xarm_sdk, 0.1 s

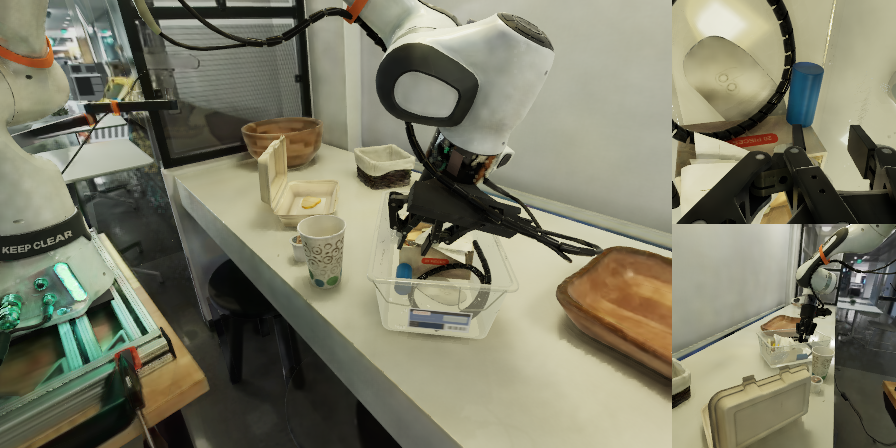R 463 -384 96, 4 40 -92, -63 72 29, 38. Camera 28 -699 410, 57 68 -46, 75 -66 -5
arm.set_servo_cartesian([462.7, -384.3, 95.7, 162.5, 15.9, -144.0])
arm.set_gripper_position(368)

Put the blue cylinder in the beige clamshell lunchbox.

arm.set_servo_cartesian([466.3, -377.9, 79.6, 162.5, 15.9, -144.1])
arm.set_gripper_position(362)
